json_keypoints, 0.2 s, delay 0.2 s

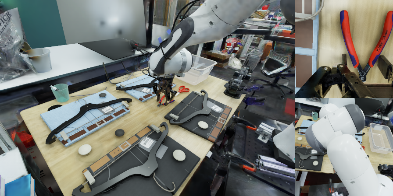R 571 -11 13, 0 0 -100, -99 11 0, 54. Camera 308 608 481, 42 -71 -56, -83 -55 7
{"arm": {"points": [570.6, -11.6, 132.6, 608.0, -15.3, 12.7, 534.0, -6.8, 12.5]}}

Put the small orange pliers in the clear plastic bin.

{"arm": {"points": [569.7, -9.5, 133.8, 579.7, -10.8, 13.8, 559.8, -8.5, 13.8]}}
